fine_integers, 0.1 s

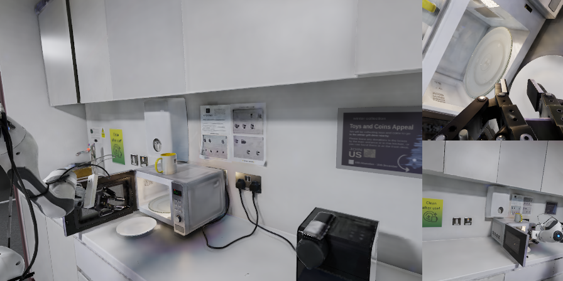R 511 171 158, 89 -25 -38, -45 -45 -77, 30. Camera -82 -803 580, 79 59 -14, 60 -80 -4
51099,17058,15772,-18811,13700,-14727,3028

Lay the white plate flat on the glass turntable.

48953,18128,13200,-17599,15464,-12238,3019
